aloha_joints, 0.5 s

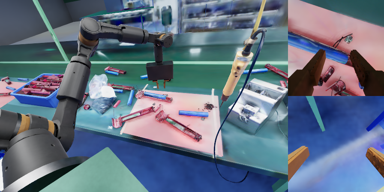R joints 116 -88 74 75 -9 -50 -157, 571 -438 -231, 66 -3 -75, -4 -100 1, 72. L joints -44 59 57 -70 -132 68 -57, 625 496 82, 0 0 -100, 65 -76 0, 31. Base. Head 46 42. Camera 127 39 554, 49 62 -61, 70 -70 -15
[-0.762, 1.029, 1.001, -1.214, -2.304, 1.194, -0.988, 0.43, 2.022, -1.537, 1.299, 1.316, -0.165, -0.867, -2.747, 1.00, 0.000, 0.000, 0.000, 0.809, 0.731]

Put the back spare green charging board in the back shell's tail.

[-0.630, 1.072, 0.870, -1.074, -2.245, 1.248, -0.401, 0.36, 2.022, -1.537, 1.299, 1.315, -0.165, -0.867, -2.747, 1.00, 0.000, 0.000, 0.000, 0.808, 0.731]
